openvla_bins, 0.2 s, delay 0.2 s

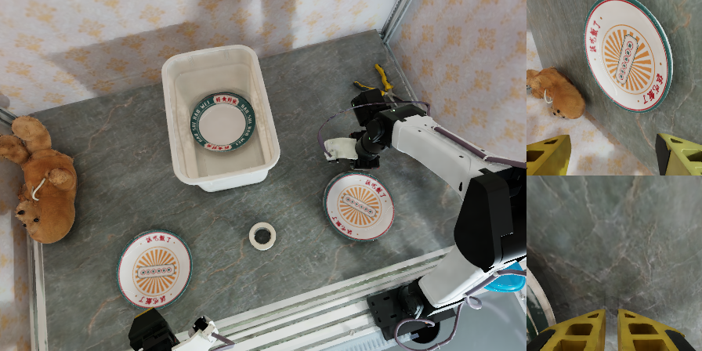R 251 -42 780, -1 24 97, 1 -97 24, 8. L -202 279 539, -42 -36 83, 25 83 49, 56. Camera 753, 0 -30 -95

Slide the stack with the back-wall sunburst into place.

127 117 101 136 127 128 102 128 128 128 128 128 128 152
